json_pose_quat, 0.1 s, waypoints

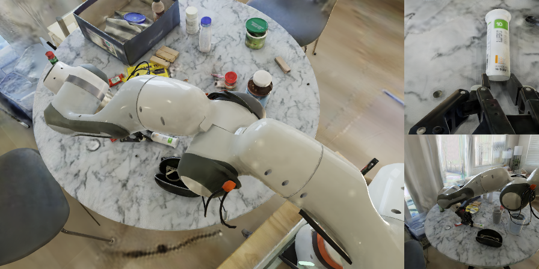R 590 148 15, -54 -38 -75, -56 83 -2, 28. Camera 163 288 844, 34 -29 -89, -65 -76 0
{"arm": {"position": [0.590, 0.148, 0.015], "rotation": [0.337, 0.267, -0.895, 0.114], "gripper": 0.028}}

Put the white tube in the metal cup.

{"arm": {"position": [0.588, 0.148, 0.001], "rotation": [0.339, 0.264, -0.897, 0.107], "gripper": 0.044}}
